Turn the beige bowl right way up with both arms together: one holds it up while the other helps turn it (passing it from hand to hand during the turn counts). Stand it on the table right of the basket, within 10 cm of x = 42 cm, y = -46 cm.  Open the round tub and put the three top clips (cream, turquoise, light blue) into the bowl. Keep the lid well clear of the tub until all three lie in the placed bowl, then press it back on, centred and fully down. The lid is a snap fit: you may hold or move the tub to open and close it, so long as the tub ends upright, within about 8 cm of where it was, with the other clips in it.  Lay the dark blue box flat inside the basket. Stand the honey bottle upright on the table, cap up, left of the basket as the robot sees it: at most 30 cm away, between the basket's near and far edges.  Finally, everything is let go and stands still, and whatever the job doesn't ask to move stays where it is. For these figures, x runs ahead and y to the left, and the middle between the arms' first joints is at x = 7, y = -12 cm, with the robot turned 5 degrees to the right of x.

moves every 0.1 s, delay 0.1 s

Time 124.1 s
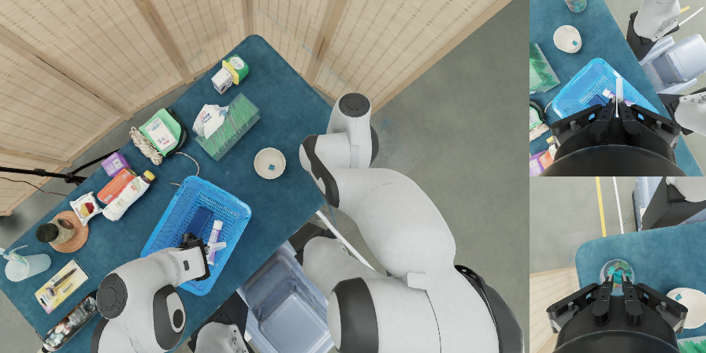C584 R560725297513599489418504443017e546588213 L455697218526596506524500403003e458590106

hold
R486497498
R471494496
R446492492501500501490
R426491489502500501490
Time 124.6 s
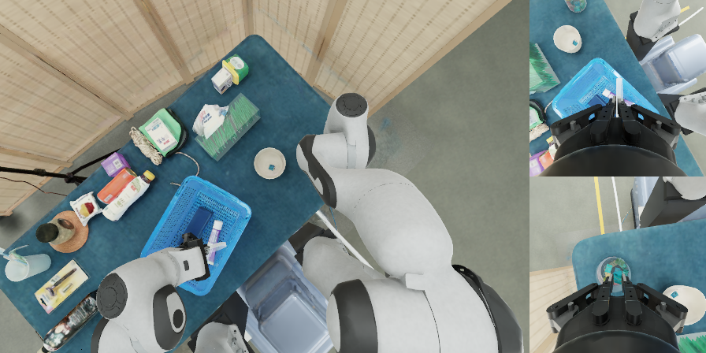C584 R553725296510599489418502443017e545588211 L455697218526596506524500403003e458590106

R414494486504501502490
R410499484506502503490
R412504484507502504490
R414507486509502505490
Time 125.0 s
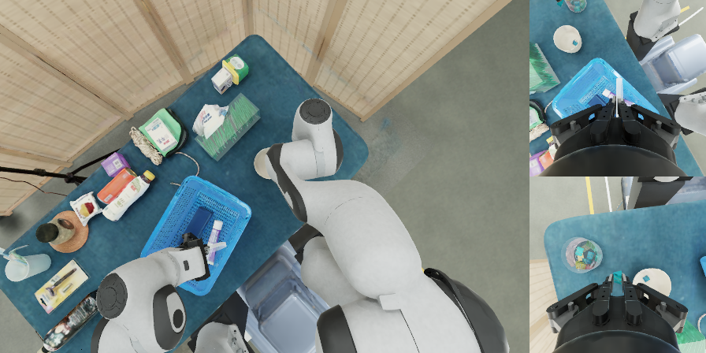C584 R524724293505600492419499442017e541588207 L455697218526596506524500403003e458590106

R429516490508503504490
R442525493506503504490
R464538497503503503490
R479550501501502503490
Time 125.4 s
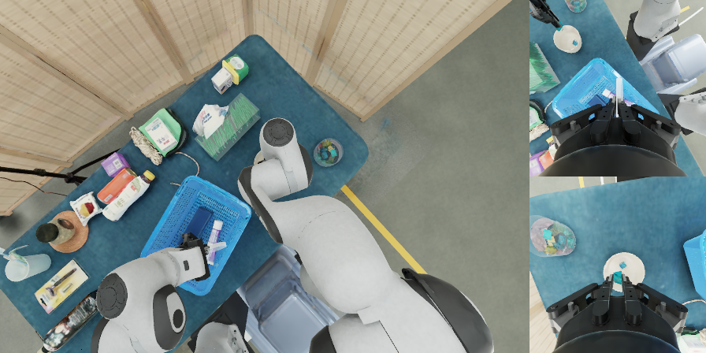C584 R506727289502600501419502442017e539589209 L455697218526596506524500403003e458590106

R489550504499502503490
R490545504498502504490
R491531505498502505490
R491518507499502504490
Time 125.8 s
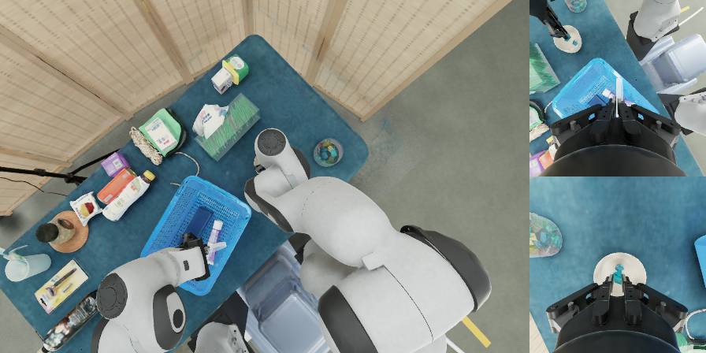C584 R505738288503600500418502442017e542590220 L455697218526596506524500403003e458590106

R491508509500501503514
R491502510501501501514
R492501509502501501514
R493502508501501501508
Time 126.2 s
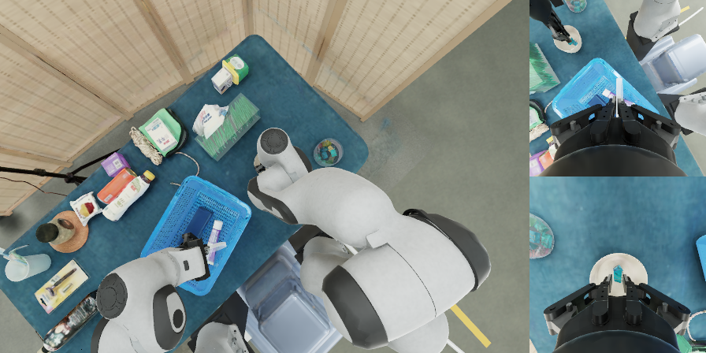C584 R504741288501600499418500443030e544591226 L455697218526596506524500403003e458590106

R494503505
R494504503
R495504501
R496503500
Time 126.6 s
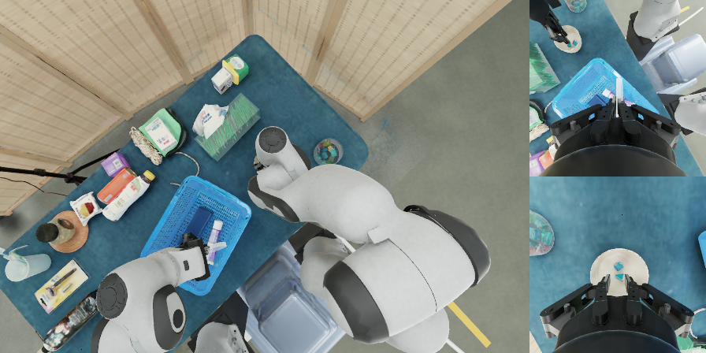C584 R503741290500600500417500444030e544592228 L455697218526596506524500403003e458590106

R498501499
hold
hold
R501485500
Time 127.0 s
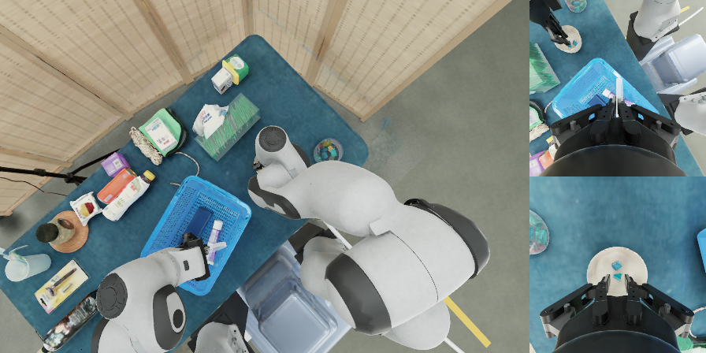C584 R502742290499600499417499444030e545592229 L455697218526596506524500403003e458590106

R502472500
R505455500
R511441499502499497500
R519448506504500504506
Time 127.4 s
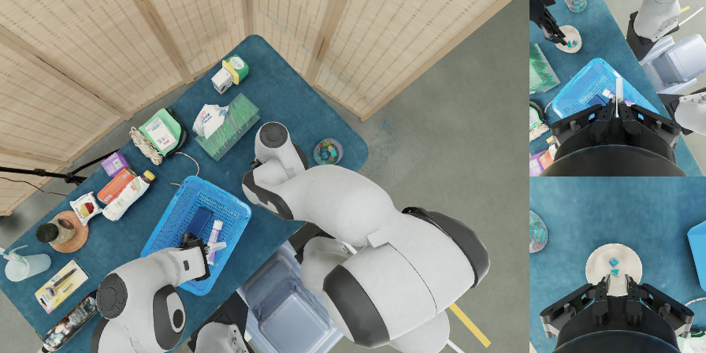C584 R501735291496600497417495445030e543591222 L455697218526596506524500403003e458590106

R523460511506502511506
R531474515508503517506
R538486516509505519500
R545492518513507518500
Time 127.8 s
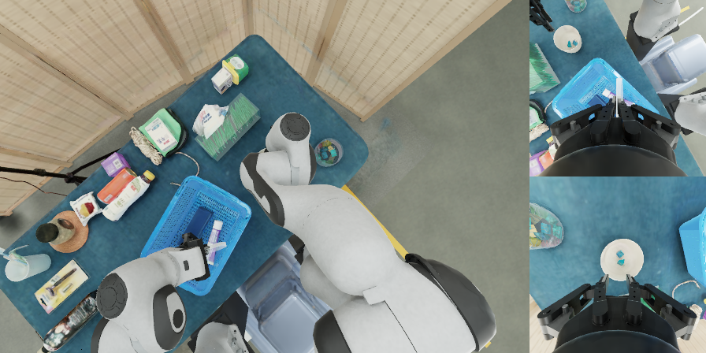C584 R506726296485599503416489447036e540588211 L455697218526596506524500403003e458590106

R548493518516508515500
R553493514518509511500
R555492510519510508500
R559493503518512504500
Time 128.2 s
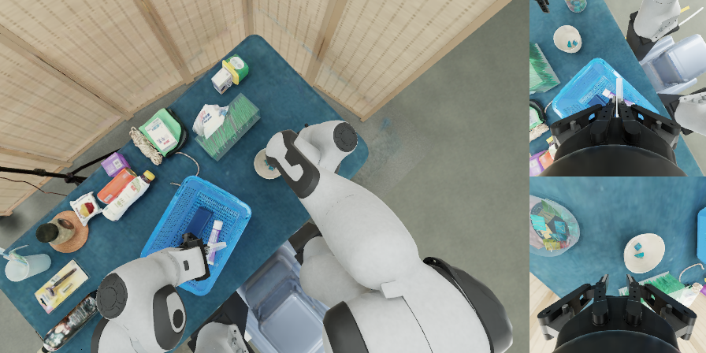C584 R525725304470593523412483455036e544588211 L455697218526596506524500403003e458590106

R562494497518513501500
R563496487516514498500
R563497480515515496500
R560499471513515493500
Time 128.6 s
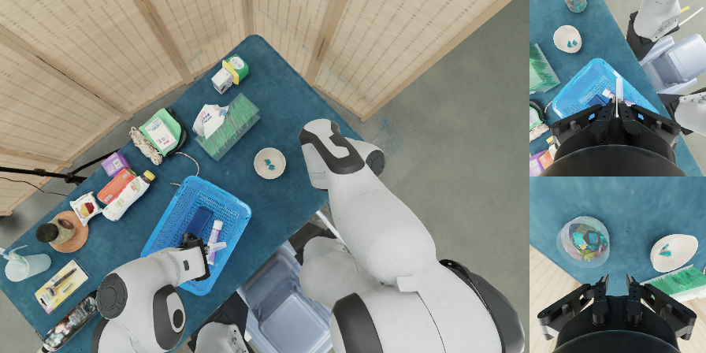C584 R546727303477588541406490468036e547588211 L455697218526596506524500403003e458590106

R558499464511516492500
R537500476508510494500
R519500490506505497500
R503498501505502499500
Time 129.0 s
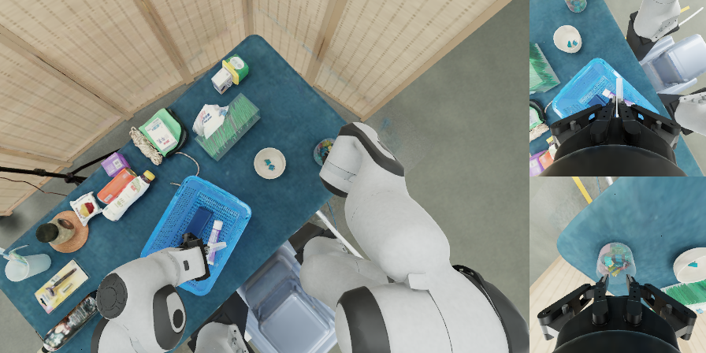C584 R561730295489587547402499479036e548588211 L455697218526596506524500403003e458590106

R494499506505501500500
R491498507504500501500
R492499507503499501500
R494499507
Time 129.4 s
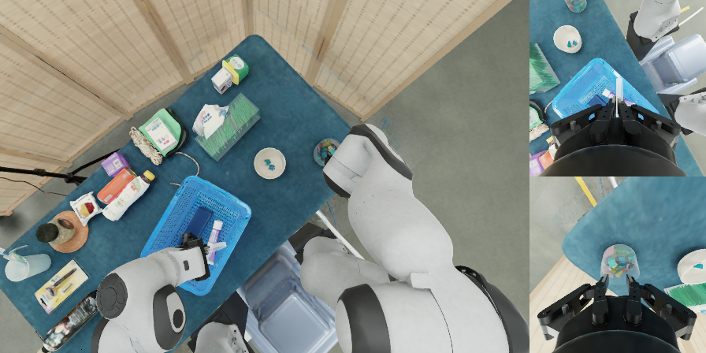C584 R562731295490587549402500481036e548588212 L455697218526596506524500403003e458590106

R494499506
R494499505
R494498505
R495499505
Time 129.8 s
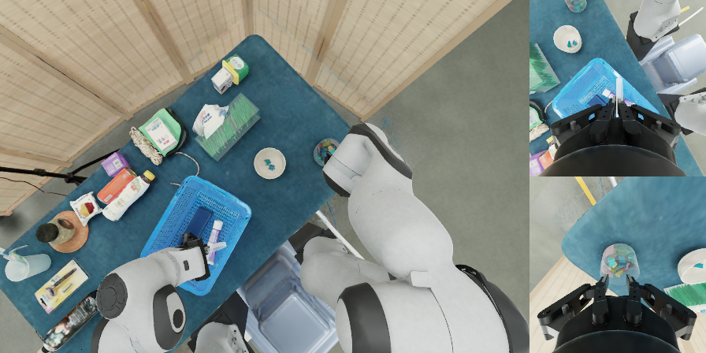C584 R561731296490586550402500481036e548588212 L455697218526596506524500403003e458590106

R496499503
R497500502
hold
hold
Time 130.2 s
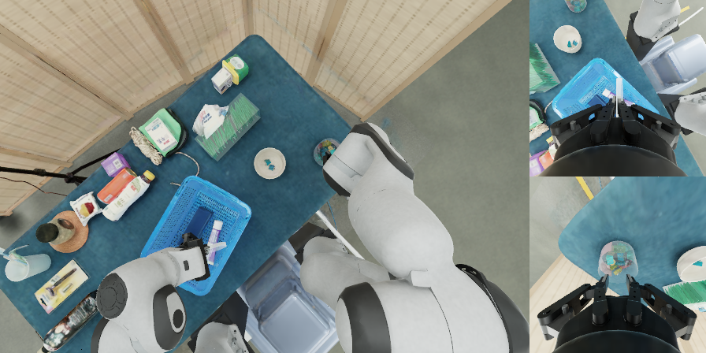C584 R560730296489585551402500480036e548588212 L455697218526596506524500403003e458590106

hold
hold
R500502501500500499495
R499505502499499499495
R499506503499498499495
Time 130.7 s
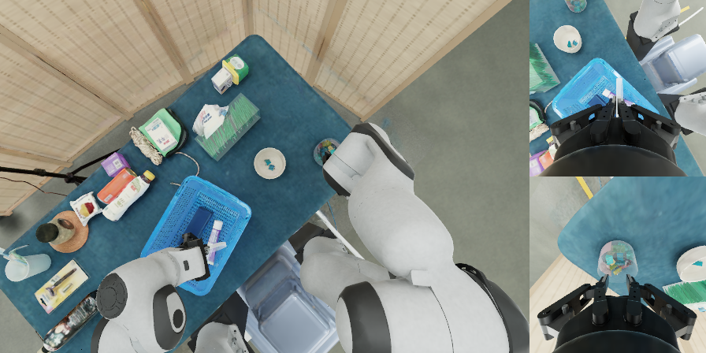C584 R560731297489585551402500480034e549588213 L455697218526596506524500403003e458590106

R500508504498498498500
R500509504498498498500
R501508504498498498500
R501508504497499498500
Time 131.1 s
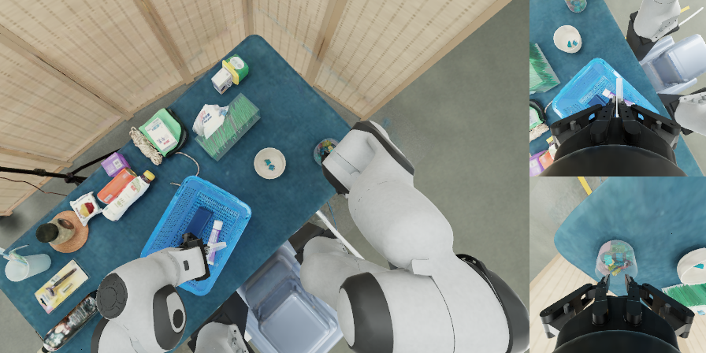C584 R559733298489586550403501477031e550589216 L455697218526596506524500403003e458590106

R502508504497499498500
R502507503498499498500
R502508503498500498500
R503508503
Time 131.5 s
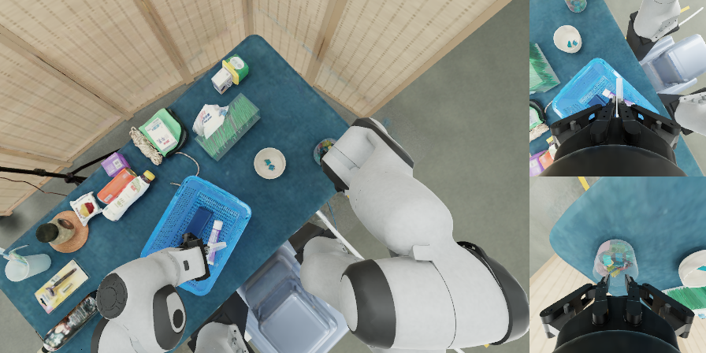C584 R558735299488586549403501475031e551589220 L455697218526596506524500403003e458590106

R503507502
R503508503
R503508503
R503507502
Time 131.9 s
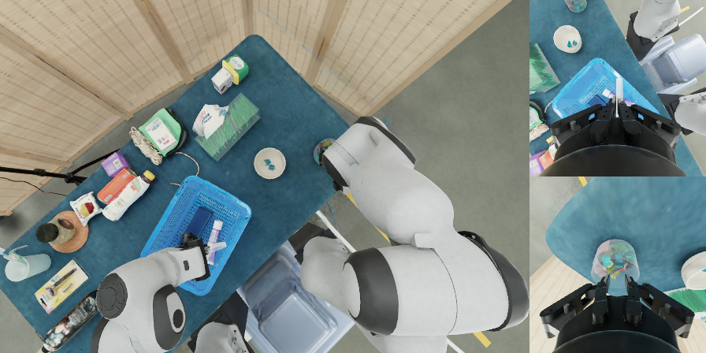C584 R558737301488586549403501476031e552590224 L455697218526596506524500403003e458590106

R504507503
R504508503
R505507503
R505508503
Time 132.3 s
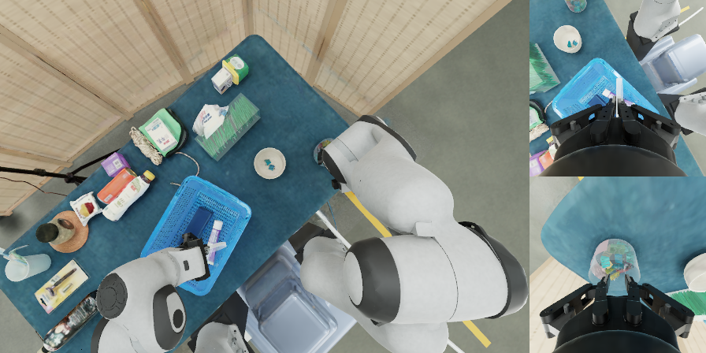C584 R557739302488586549403501475031e553591227 L455697218526596506524500403003e458590106

R505508503
R505507503
R504508503
R504508504
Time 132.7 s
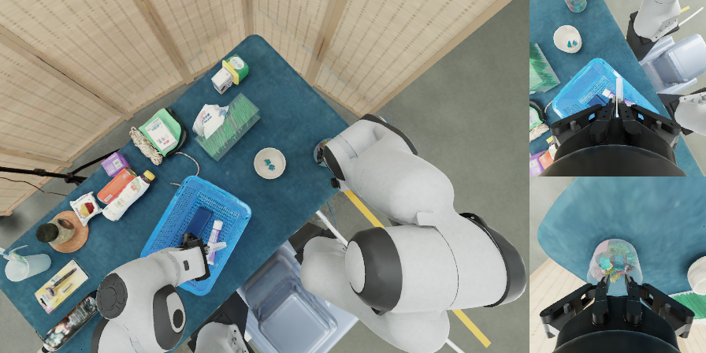C584 R558741303489587548403501476031e554592230 L455697218526596506524500403003e458590106

R503507503
R503505502
R502503501
hold
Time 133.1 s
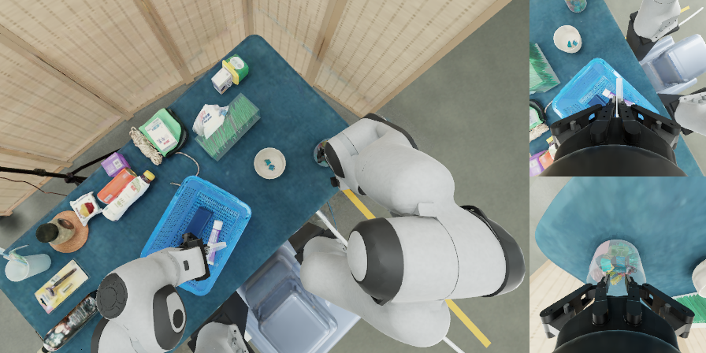C584 R558743303489587548403501476031e555593233 L455697218526596506524500403003e458590106

hold
hold
hold
hold
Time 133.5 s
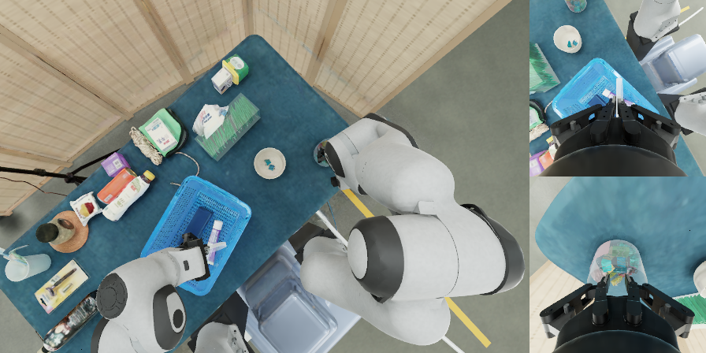C584 R559743303490587548403502476031e555593233 L455697218526596506524500403003e458590106

hold
hold
R499500501
R500502502
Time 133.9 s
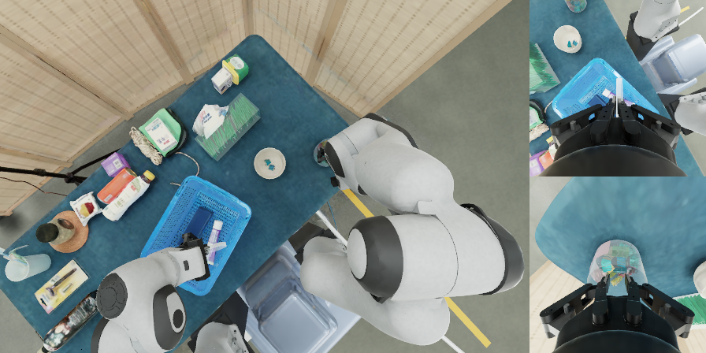C584 R558743303490587548403502476031e555593233 L455697218526596506524500403003e458590106

R500503503
R500505503
R499507503
R499508502
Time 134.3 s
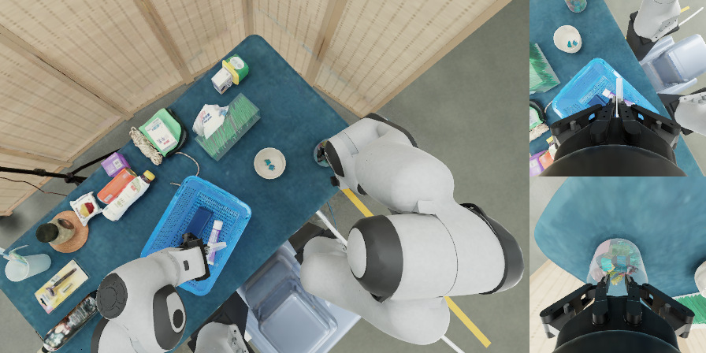C584 R558743304490587549403502476031e555594234 L455697218526596506524500403003e458590106

R499507502
R500506501
R500504501
R499504500
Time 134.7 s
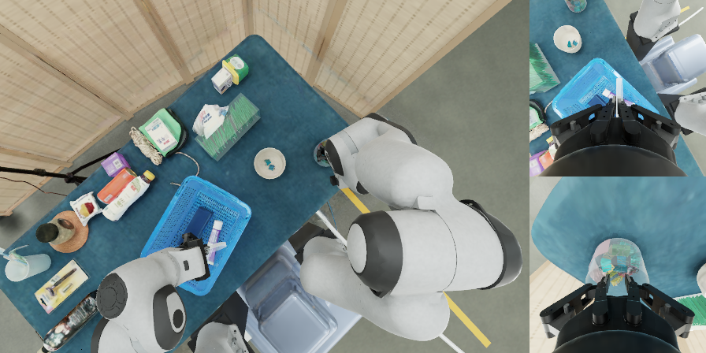C584 R558744305490587549403502476031e555594235 L455697218526596506524500403003e458590106

R499504500
R499503500
R499503499
R499503499
R499502499
R499502499
R499502499
R499502499
R499499497
R500497496
R500494494
R500492493
R500492493499500500506
R500492493499500500506
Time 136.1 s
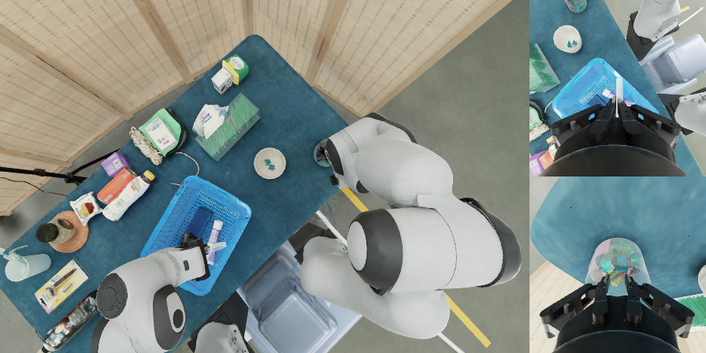C584 R558745305490587548403502476031e555594235 L455697218526596506524500403003e458590106

R500492493499500500506
R500493492
R501493492
R501493492
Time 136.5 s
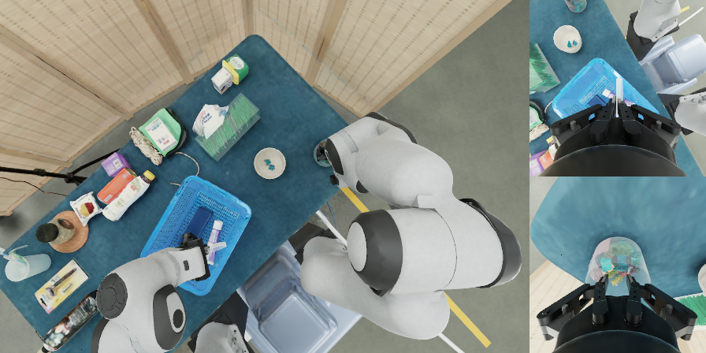C584 R558745305490587548403502476037e555594235 L455697218526596506524500403003e458590106

R501493492
R502493495
R503493498
R503494502
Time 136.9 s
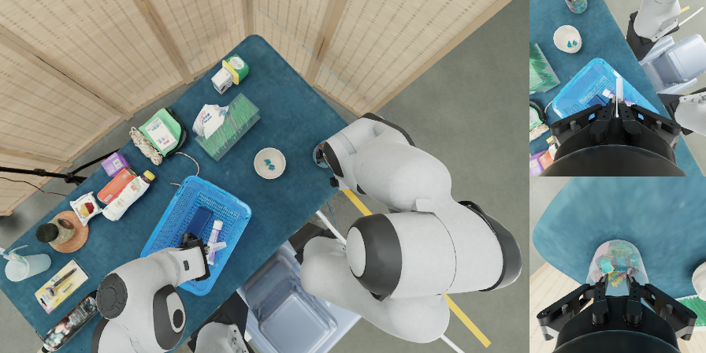C584 R558744302489588546403501476037e555594234 L455697218526596506524500403003e458590106

R502495504502500500492
R501497505502500500492
R500500504501500500492
R499501502
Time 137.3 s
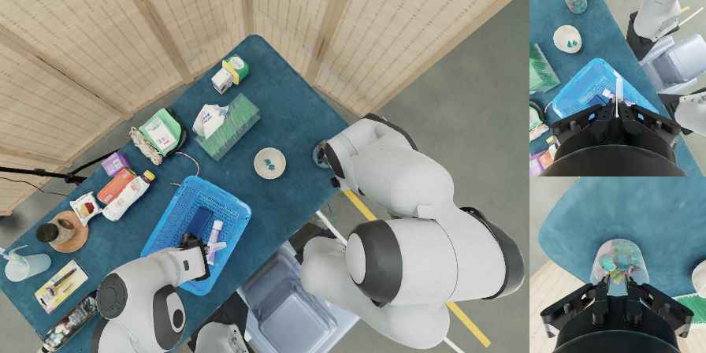C584 R559742303490587548403502476029e554593232 L455697218526596506524500403003e458590106

R499502502
R499502502
R499502502
R499502502
R499502502
R499502502
R500502501
R500502501
R500502501
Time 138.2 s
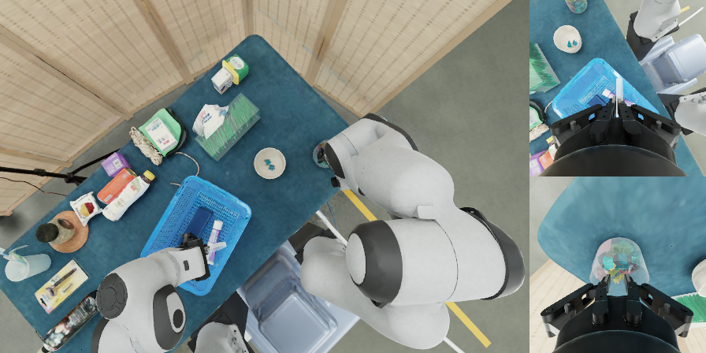C584 R558742303490587548403502476029e554593232 L455697218526596506524500403003e458590106

R500502501
R500502501
R500502501
R500502501
R500502501
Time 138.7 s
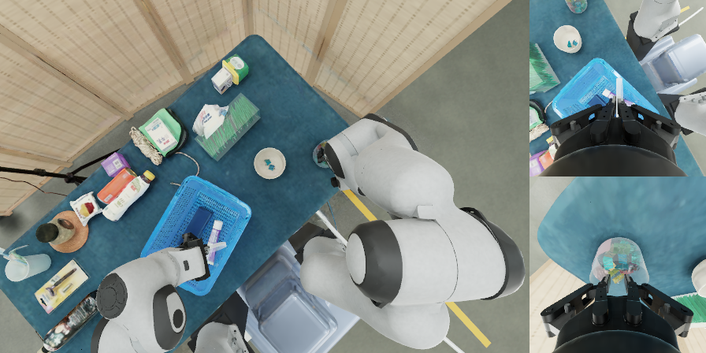C584 R558742303490587548403502476029e554593232 L455697218526596506524500403003e458590106

R501502501
hold
hold
hold
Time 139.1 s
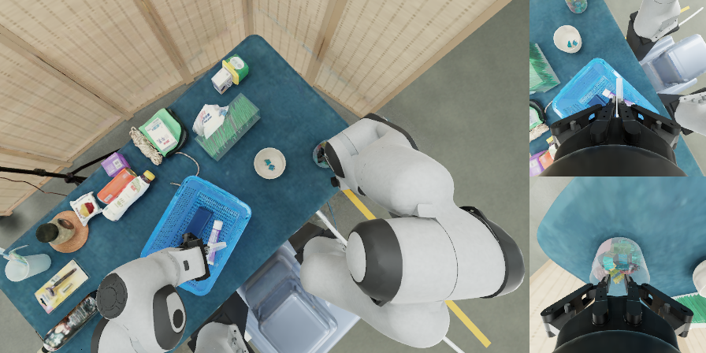C584 R558743303490587548403502476029e554593232 L455697218526596506524500403003e458590106

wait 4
R498499498500500501500
R496500496499500503500
R496501497499500503500
R495503497499500503500
